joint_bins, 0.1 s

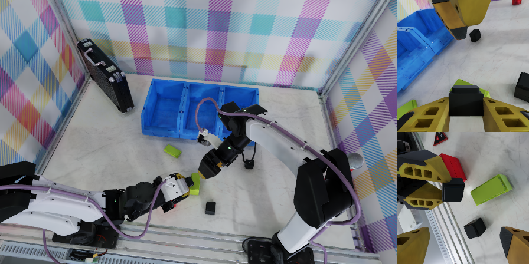R joints 33 97 75 -69 -38 -22, 199 -58 148, -34 52 -79, 71 -41 -57, 71. L joints -71 72 12 37 -22 9, 162 15 108, 62 -70 -36, -79 -55 -28, 31. Camera -128 -44 833, 57 4 -82, 10 -99 2

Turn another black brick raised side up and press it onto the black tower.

129 128 126 132 125 132 196 128 128 128 128 129 129 65
